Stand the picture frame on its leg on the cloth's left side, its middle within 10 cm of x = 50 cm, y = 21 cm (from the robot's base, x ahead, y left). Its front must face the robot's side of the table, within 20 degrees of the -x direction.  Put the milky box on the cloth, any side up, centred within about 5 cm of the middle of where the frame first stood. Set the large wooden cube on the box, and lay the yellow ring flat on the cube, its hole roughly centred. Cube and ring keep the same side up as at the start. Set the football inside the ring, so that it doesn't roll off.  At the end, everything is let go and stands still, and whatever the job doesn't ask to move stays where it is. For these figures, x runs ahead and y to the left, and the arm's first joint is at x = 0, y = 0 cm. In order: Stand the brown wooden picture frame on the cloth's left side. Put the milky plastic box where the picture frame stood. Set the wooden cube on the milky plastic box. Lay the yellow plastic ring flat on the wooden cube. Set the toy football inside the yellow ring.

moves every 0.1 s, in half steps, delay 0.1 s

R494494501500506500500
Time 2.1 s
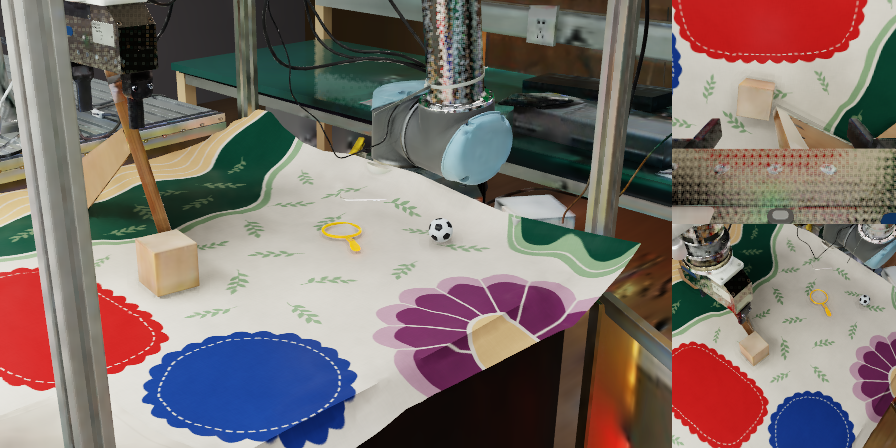C520 R429564521501600499570499429108

R478476502502524502500
R458454504504544501500
R445440509507560503500
R443438511507564503500
R452446513507558505500
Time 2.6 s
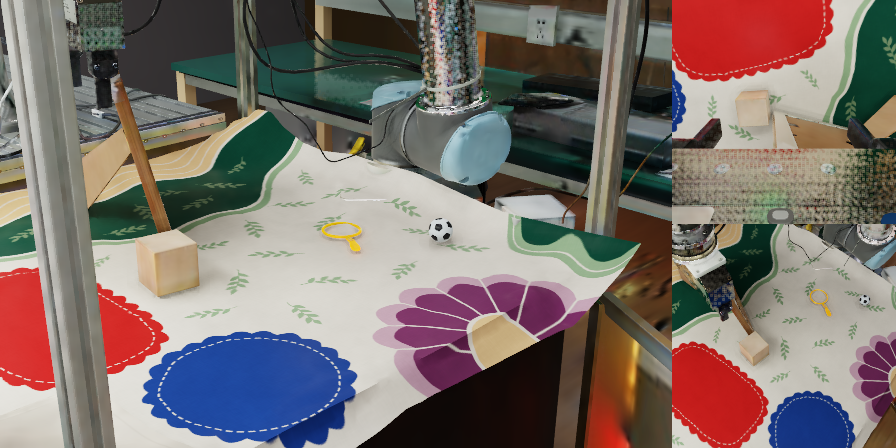C520 R422556522500600502547502412108

R467464508505540503500
R485484505502518502500
R494496501
hold
hold
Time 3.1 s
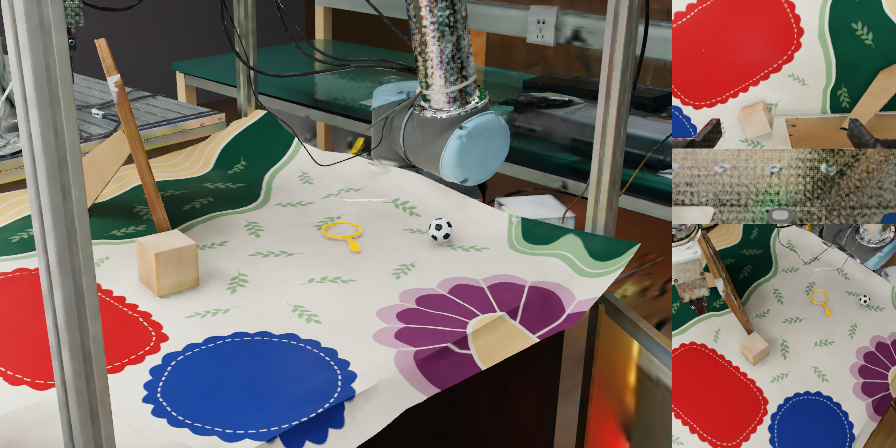C520 R417550523499600505526505404108

hold
R499500504500504500500
R498500511500512498500
R496498523500524498500
R496498533502534498500
R496496544504546497500
R496496552503554495500
R495494558503562495500
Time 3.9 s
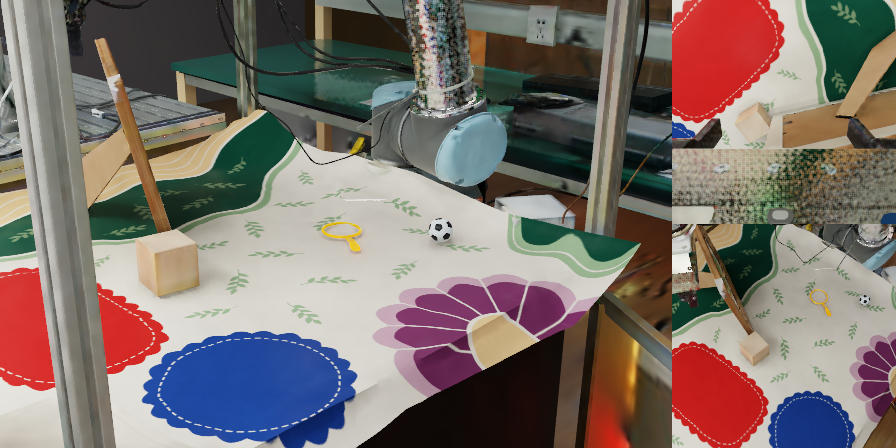C520 R415550530502600506502506400108

R496494562505568495500
R498494565507572495500
R501492567507574495500
R503492567507574495500
R505492566507574495500
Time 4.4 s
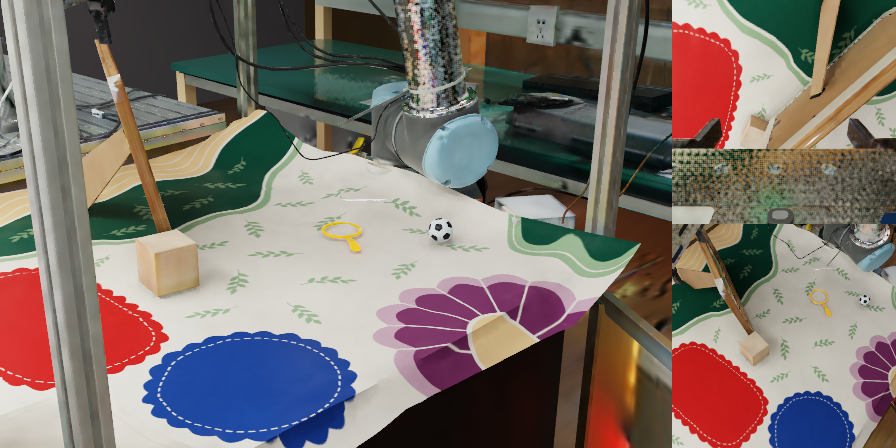C520 R415549545511599507450512414108

R506492562509572496500
R507492558509566496500
R508494551509560496500
R507494548507552497500
R509494537507544497500
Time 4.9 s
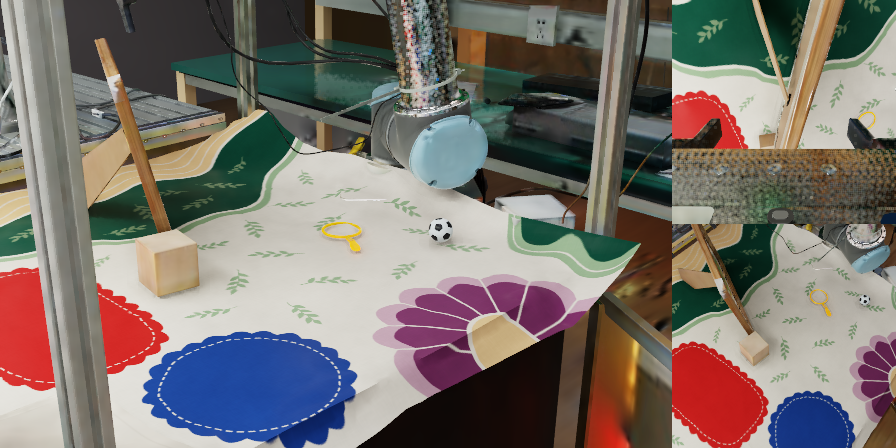C520 R416548558518598507414519453108

R507496527506532497500
R505496515504520497500
R501498506502508500500
hold
hold
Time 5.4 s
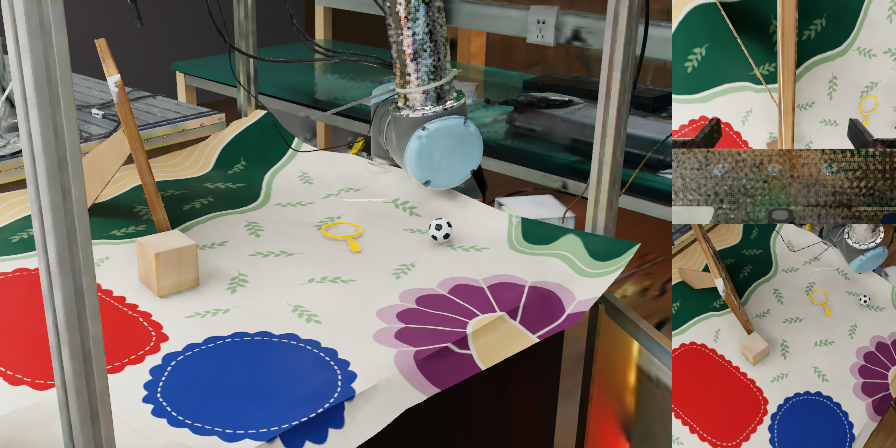C520 R417547563521598507407522471108

hold
hold
R502512500500500500460
R504524501500500500460
R507530503500500500461
R507530505498500500480
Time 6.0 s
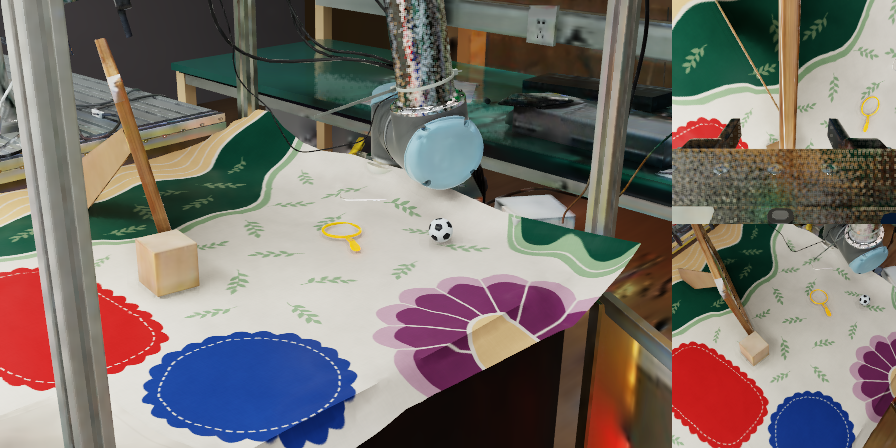C520 R417550563521597507407522471068

R507530505498500500493
R507530505
R507530503
R505518503
R503514504
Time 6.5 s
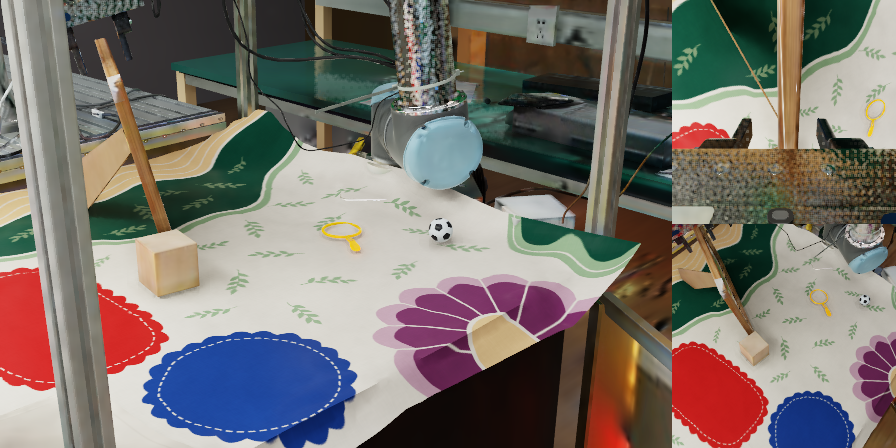C520 R419557564521597506407522471055

R503512504
R502514502
R502508502
R500502500500500502460
R500500500500500502460
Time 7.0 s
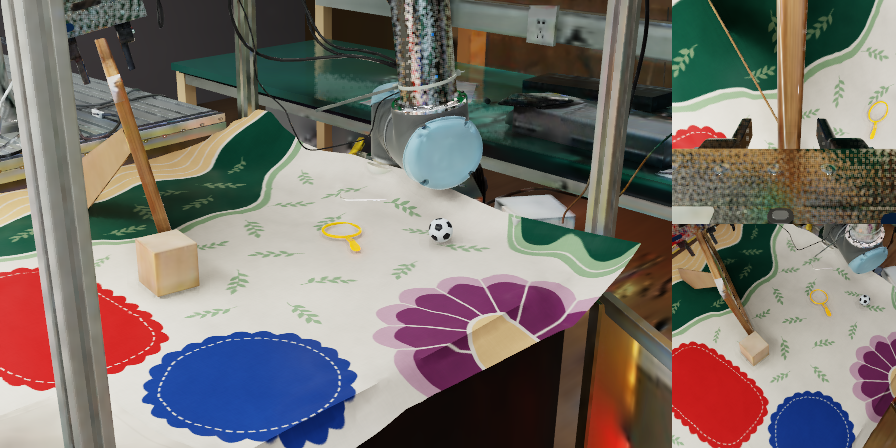C520 R419560564521598506407522471048

R500498500500500500460
R502498502500500500478
R502498502500500500484
R500498500500500500484
R498498500500500500484
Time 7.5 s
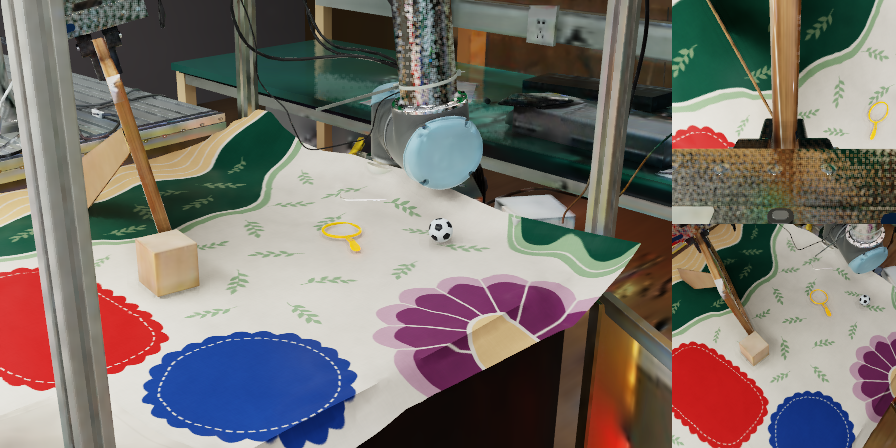C520 R420560564521598506407522471016

R500490500
R500486500
R500474500
R500470500
R500466500
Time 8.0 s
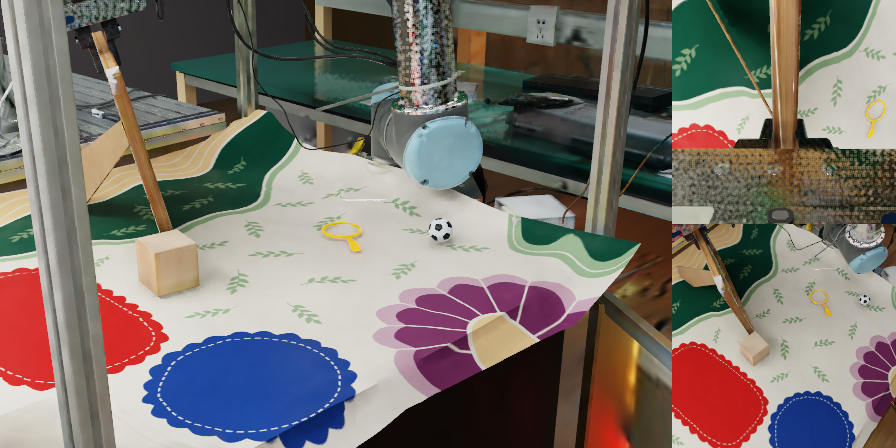C520 R420557564521598506407522471016

R500468500
R498468500
R498476500
R500474500
R500474500
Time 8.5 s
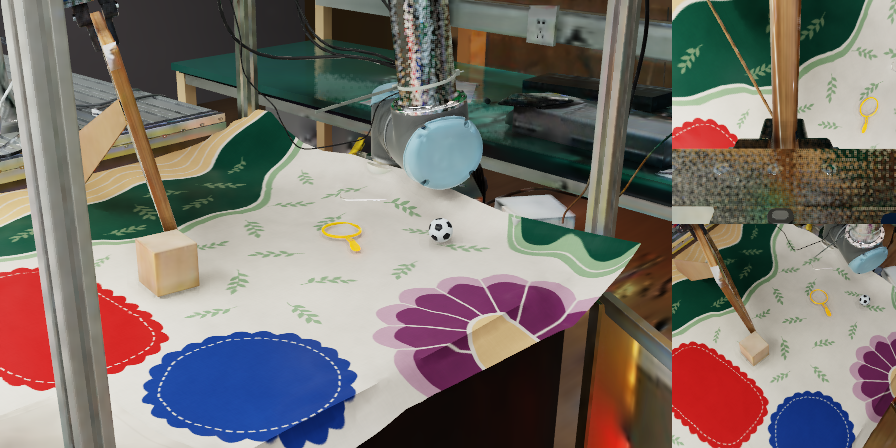C520 R419550564521598506407522471016

R500468500
R500468500
R500468500
R500474500
R498488500
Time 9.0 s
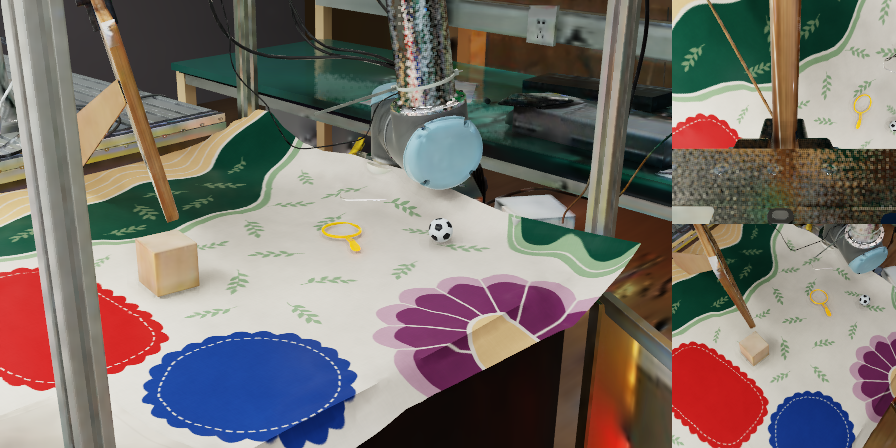C520 R420543564521598506407522471016

hold
hold
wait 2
R501498485
R507494444500496500490
R520488384500492500490
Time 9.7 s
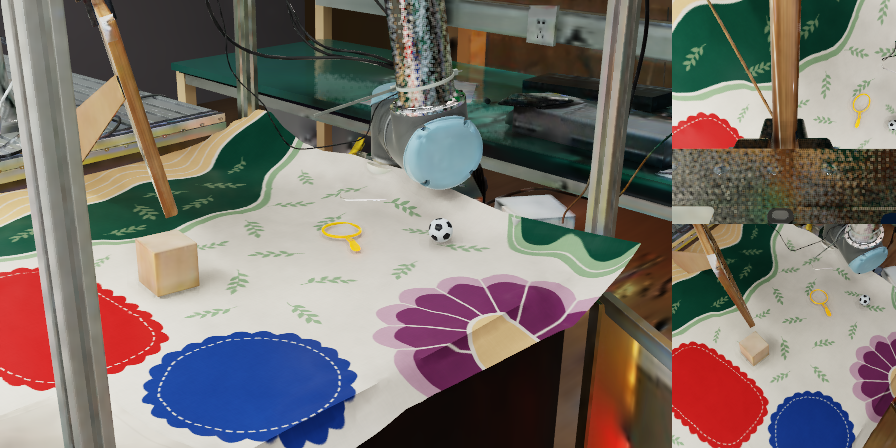C520 R419541563521598506407522471016

R542484325500488500490
R569484287500486500490
R603486262500482500490
R635490258500482500490
R663492267500482500490
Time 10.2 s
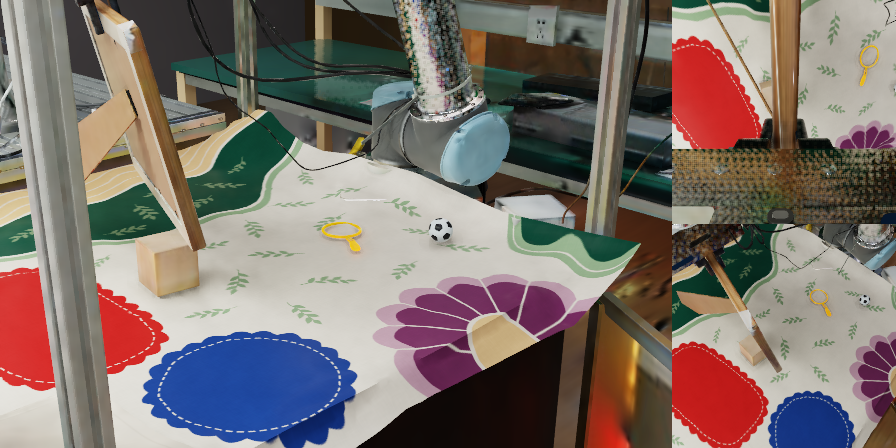C520 R434538520520598508410521461016

R676496295500484500490
R671498333500484500490
R646502378502488498490
R598502426502492498490
R545502469
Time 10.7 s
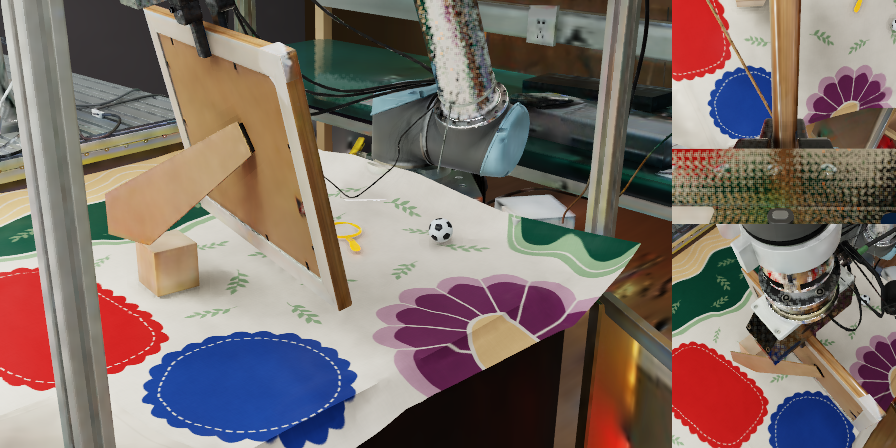C520 R469537480519598511416522451016

R513502493
hold
hold
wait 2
R502510500
R502522500
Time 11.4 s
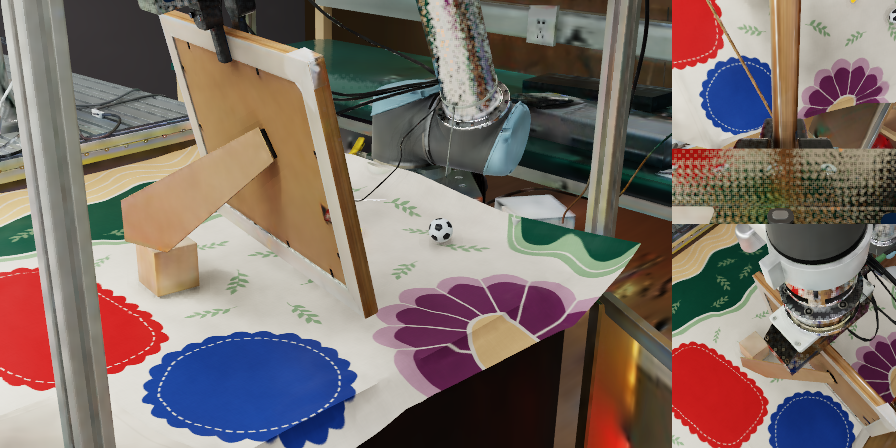C520 R473538477519597511416522450016

R502532500
R504532497
R504532497
R504530497
R502528500
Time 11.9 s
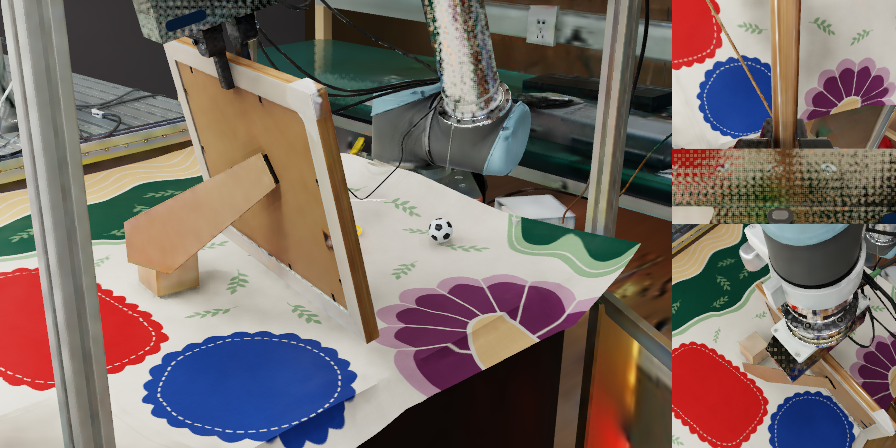C520 R473545477519597511416522450016

R502526500
R502524500
R502522500
R502520500
R502518500
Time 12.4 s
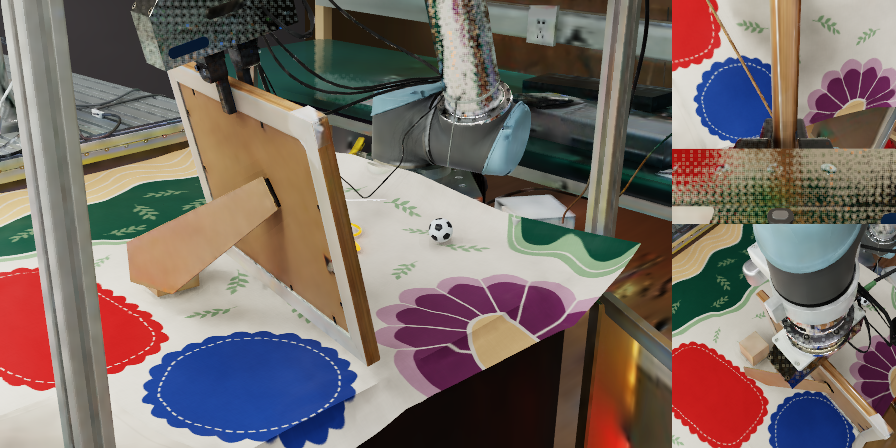C520 R474551477519597511416522450016

R502516498
R502516498
R502514500
R502512500
R502510500
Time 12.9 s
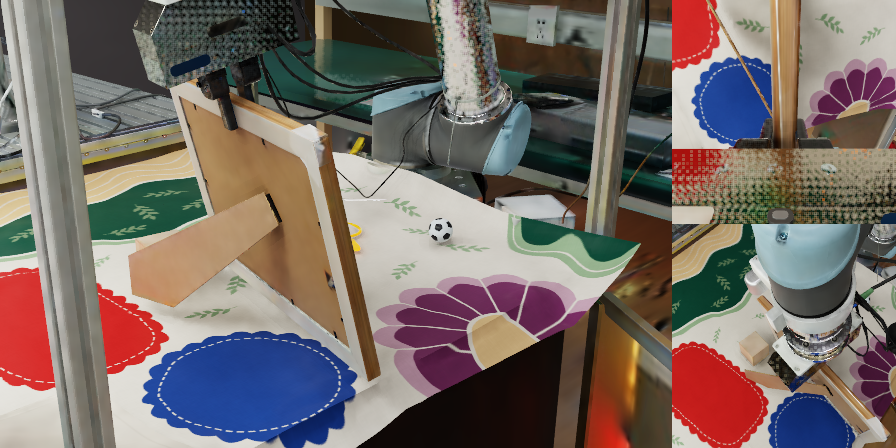C520 R474555477519597511416522450016

R502510500
R502508500
R502508500
R502506500
R502508500
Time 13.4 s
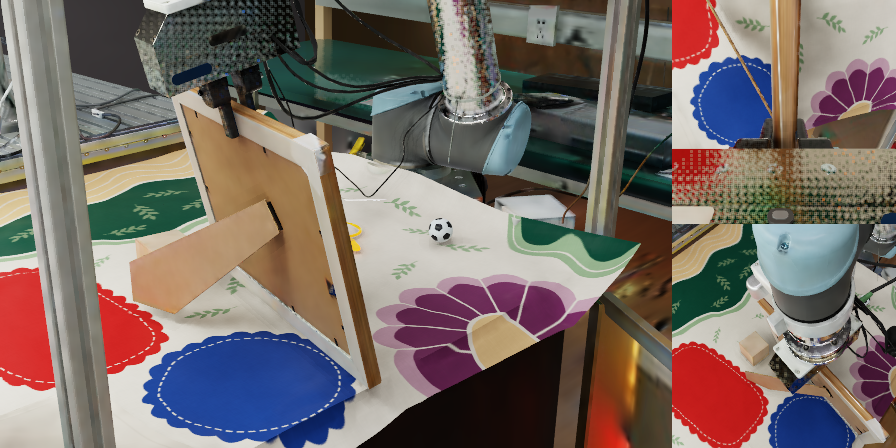C520 R474557476519597511416522450016

R500504500
R500506500
hold
R500504500
R500504500
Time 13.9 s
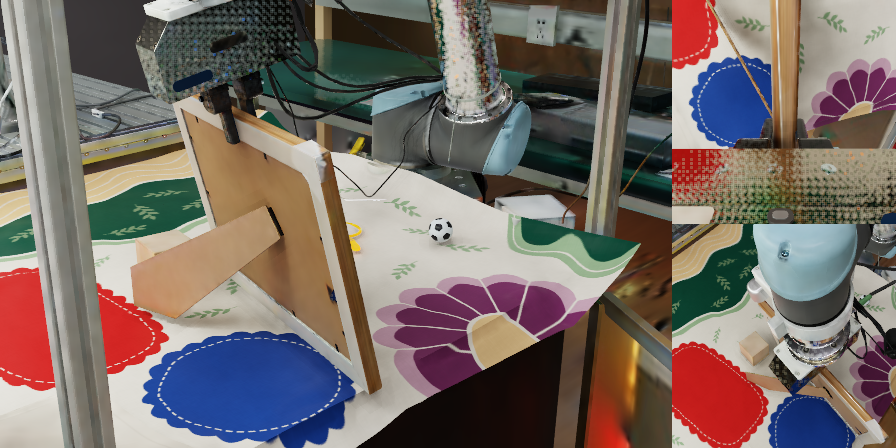C520 R474558476519597511416522450016

R500504500
R500504500
R500504500
R500506500
R500506500
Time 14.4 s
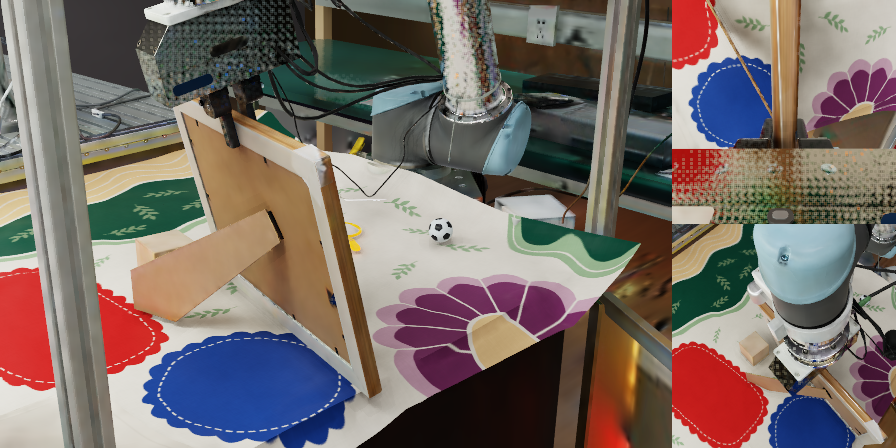C520 R474559476519597511416522450016

R500506500
hold
hold
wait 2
R500500500500500500522
R500500500500500500522
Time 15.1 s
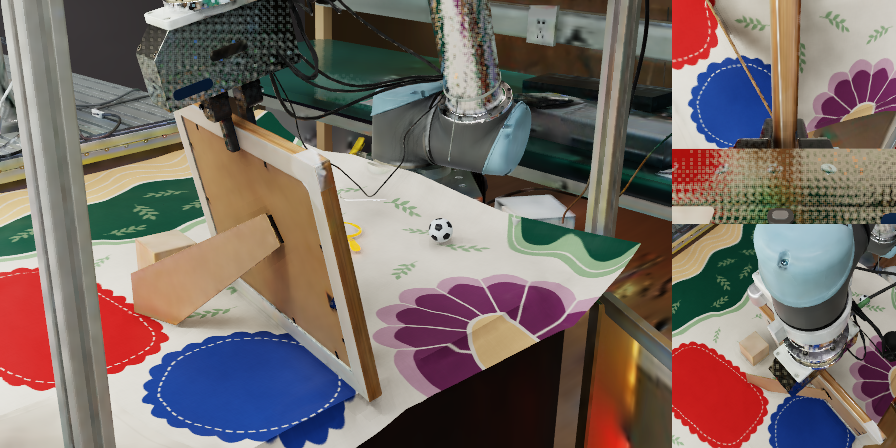C520 R474560476519597511416522450018

R500500500500500500517
hold
hold
hold
hold
R498488498500500500540
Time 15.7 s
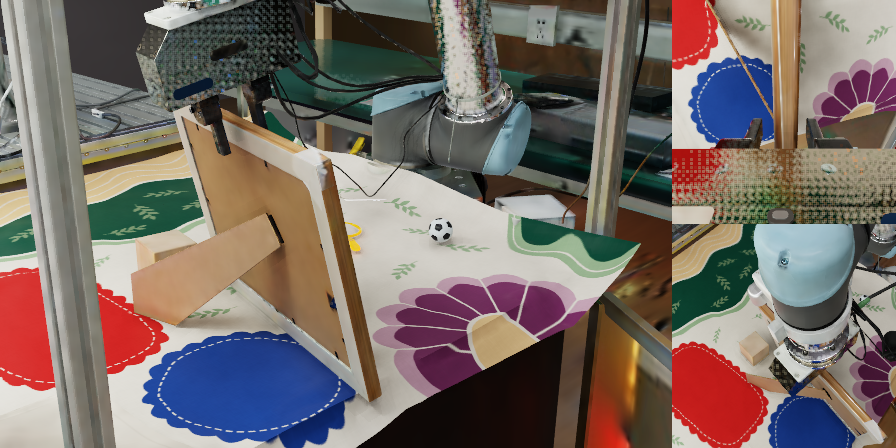C520 R474560476519597511416522450037

R496476499500500500540
R493468497500500500540
R493472497500500500537
R491472496500500500524
R493476497500500500509
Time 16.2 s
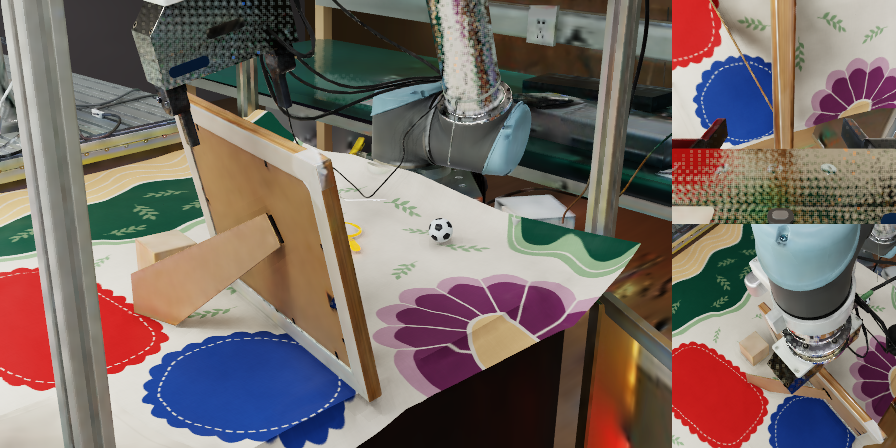C520 R473554476519598511416522450102

R493476497
R493476497
R493484497
R496494499
hold
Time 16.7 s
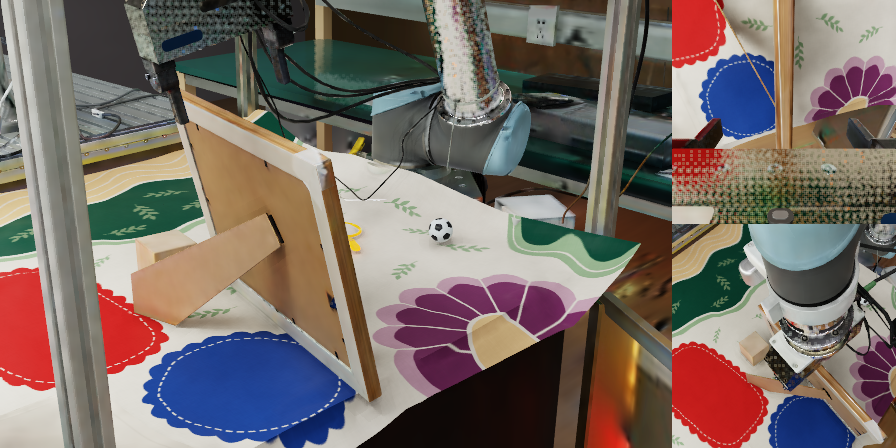C520 R472549475519598511416522450107

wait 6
R505498505
R524490518500502502500
R550480539499506504500
R576472559499508506500
R592474576497510507500
R603480590497510507500
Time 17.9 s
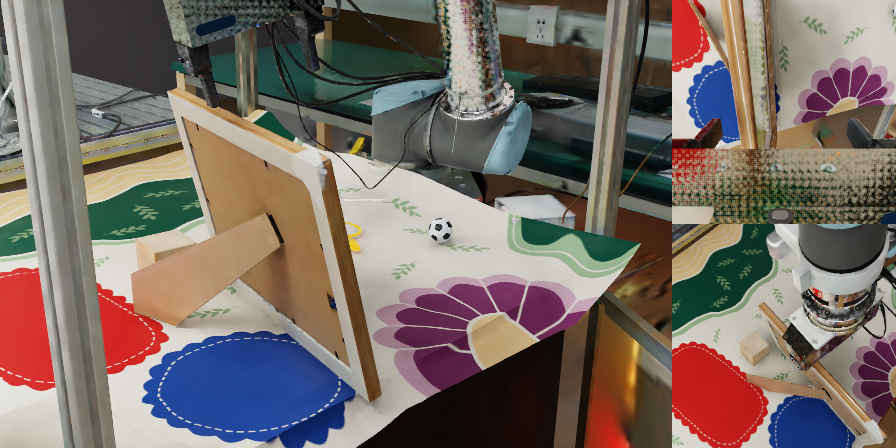C520 R482546483517598510414520453107

R607490602495512505500
R606500604497510505500
R597510600497510505500
R583516590497508505500
R563518573497508505500
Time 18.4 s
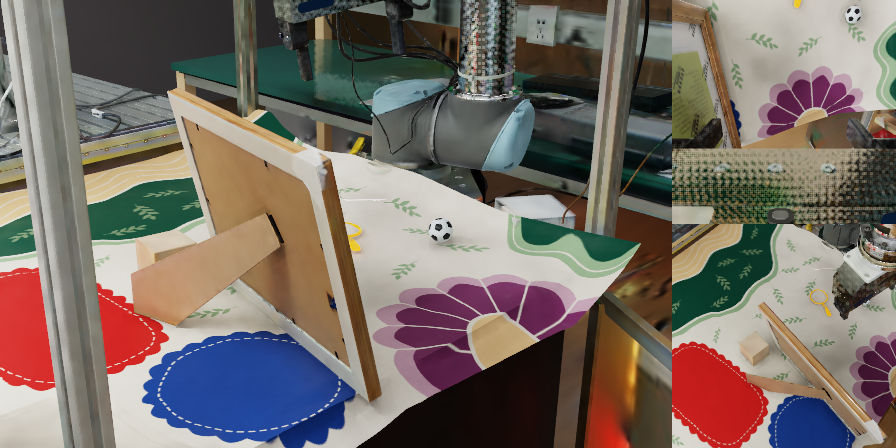C520 R503545503514599507410516459107

R540514547496504503500
R518506519
R505502503
hold
hold
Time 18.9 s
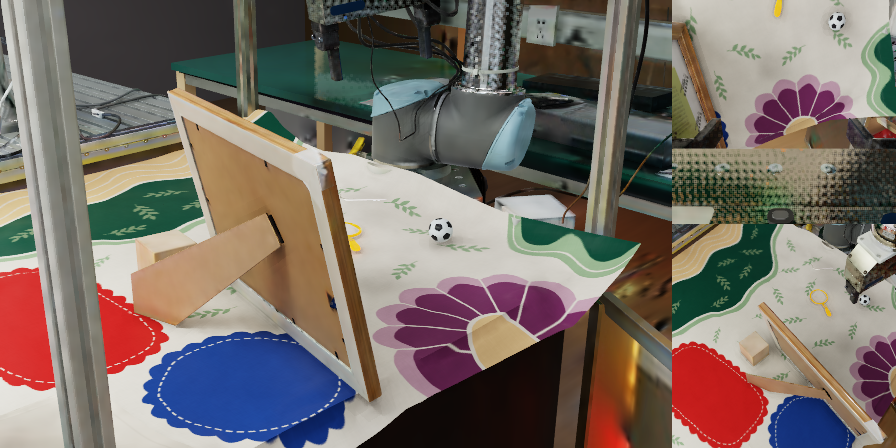C520 R511548513512599505408513462107

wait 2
R511504502
R534514510500502502500
R567530522503506504500
R597546538503508506500
R618562555502508508500
R632576572500510508500
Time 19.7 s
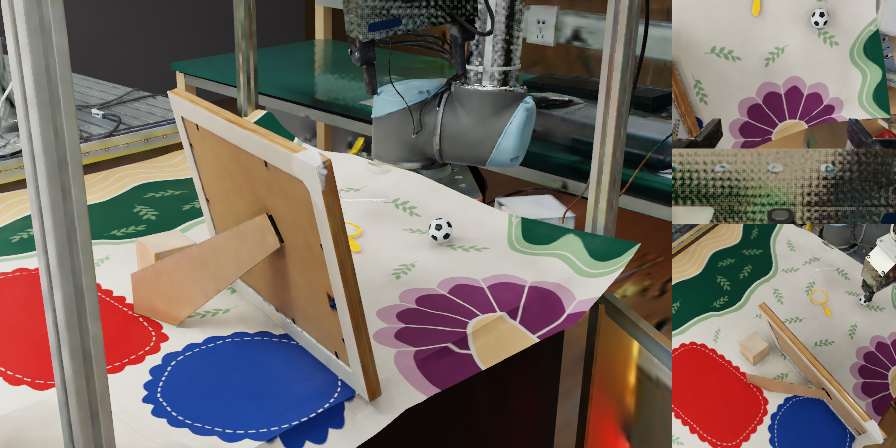C520 R524554518510599506407512465107

R637588590500512508500
R635598608500512508500
R625606621498512509500
R610610627496512509500
R592610629495512507500
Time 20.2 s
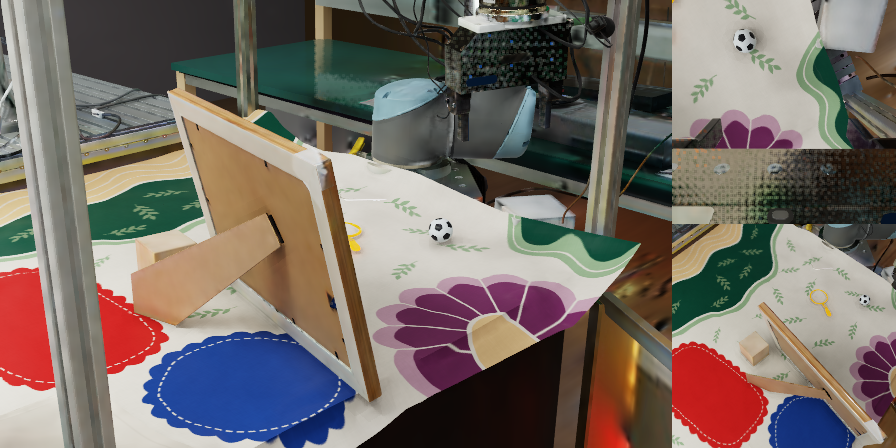C520 R554576541504600505404505474107

R573606624495512505500
R554598614495510505500
R537582597494510503500
R524564573496506503500
R513540544
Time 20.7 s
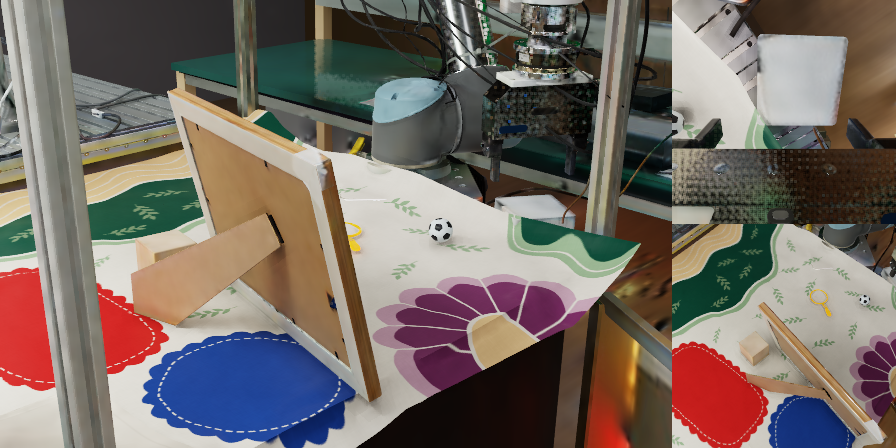C520 R569599567500600501402500482107

R506518519
R499502504
hold
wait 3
R503512504
R507522505
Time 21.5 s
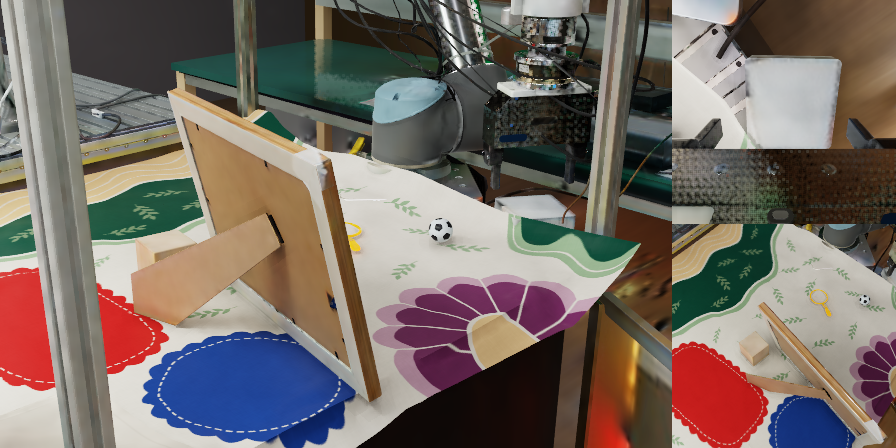C520 R570602571500600500402500483107

R509532506500502500500
R509530506
R509526506
R505526503
R502530502
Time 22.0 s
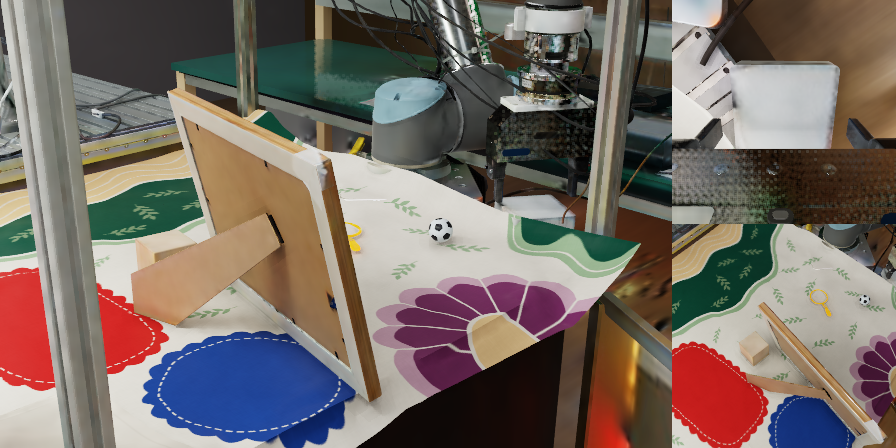C520 R571608572500600500401500484107

R500526500
R500520500
R500518500
R500516500
R500512500
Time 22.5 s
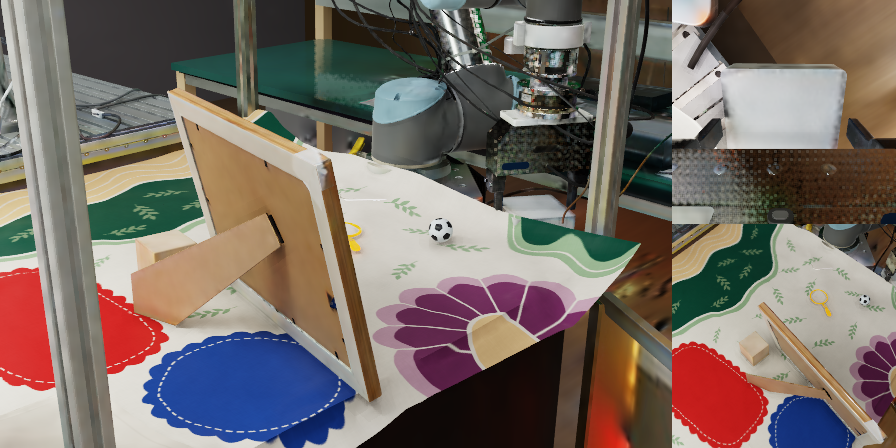C520 R572613572500600500401500484107

R500506500
R500504500
R500502500500502500460
R500502500500502500460
R500502500500502500460
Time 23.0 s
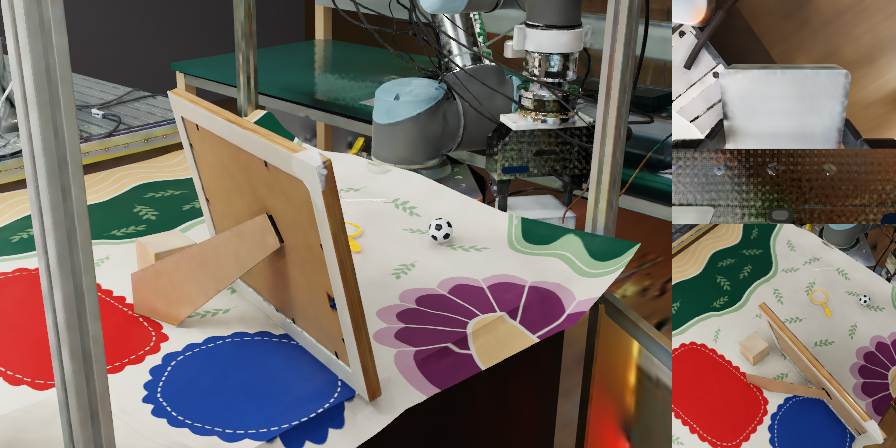C520 R572614572500600500401500484093

R500502502500500500460
R500502502500500500460
R500494502
R500486502
R497476505
R493470507
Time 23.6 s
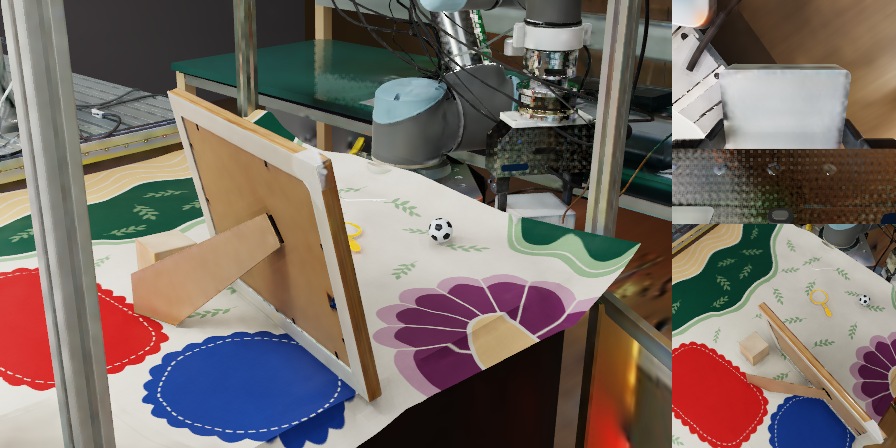C520 R571613572500600500401500484093

R490468510
R490470510
R489472508
R490472510
R490470510
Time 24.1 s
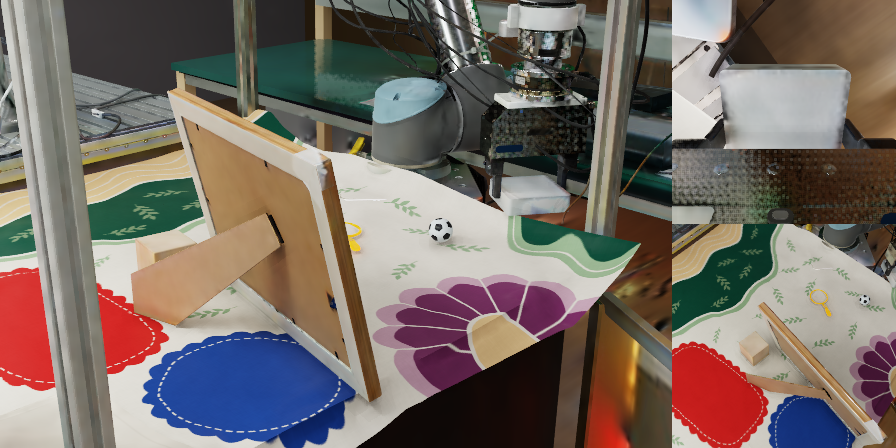C520 R569606575500600500401500484093

R492470510
R495480505
R498492500
hold
hold
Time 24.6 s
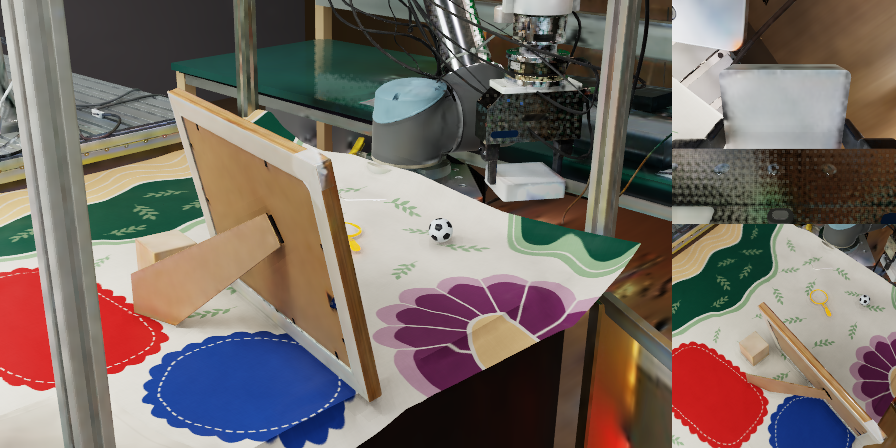C520 R568602576500600500401500484093

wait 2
R499498494
R493498483
R483496465
R469494445500504500490
R455492427
R439492414500508500490
R420494403500506500490
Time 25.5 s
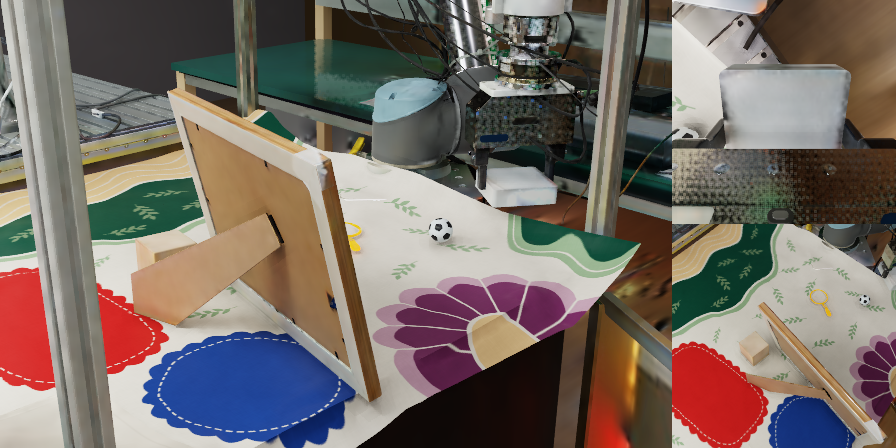C520 R561601565500600500401500486093

R399494399500508500490
R377496399500508500490
R353498404500510500490
R333502414500510500490
R313504430500510500490
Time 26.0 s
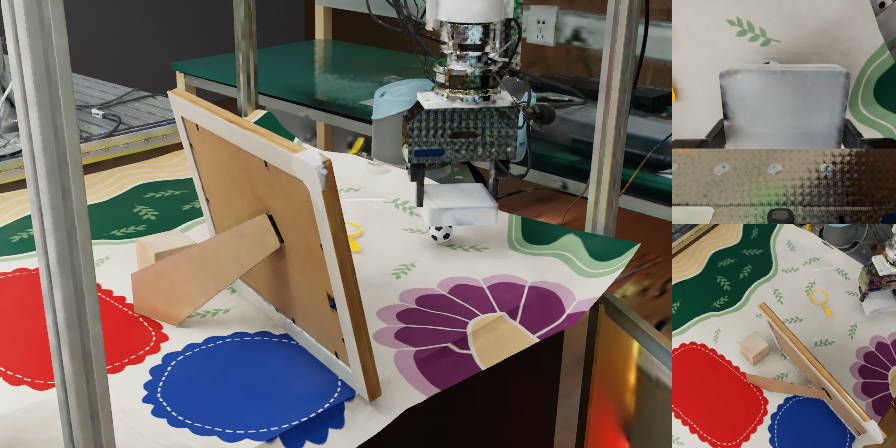C520 R538600545500600500400500492093

R297506450500510500490
R287508472500510500490
R280512498500508500490
R280514522500508500490
R285518547500508500490
